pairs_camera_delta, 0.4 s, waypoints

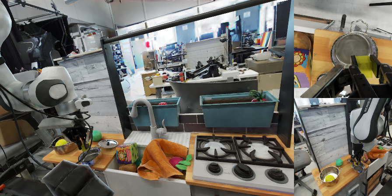R -277 211 625, 19 94 29, -97 14 19, 29. Camera 411, -19 -94 -30

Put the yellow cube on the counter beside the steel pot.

position x=-56 y=+12 z=+26 rotation rx=-0.2 ry=-0.2 rz=-0.3 grip=-29
